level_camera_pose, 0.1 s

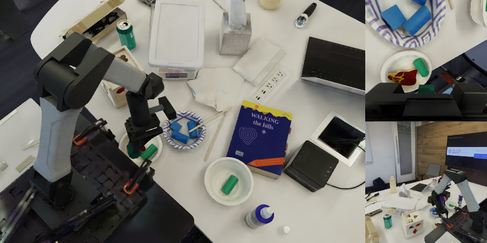R -154 843 334, 9 92 -38, 39 -38 -84, 36. Camera 932, 0 89 45, 100 0 0
R461711334509592462539462416036

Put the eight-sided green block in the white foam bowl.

R477702333507596473518472406026
